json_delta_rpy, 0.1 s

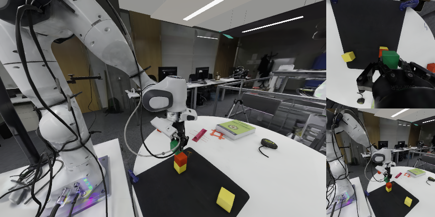R 420 -147 164, 4 1 -100, -14 99 1, 50. Camera 174 -492 540, 42 83 -37, 88 -46 -3

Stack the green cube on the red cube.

{"arm": {"position": {"x": 2.3, "y": -0.5, "z": -3.0}, "rotation": {"roll": 0.0, "pitch": -0.1, "yaw": -0.5}, "grip": 0.12}}
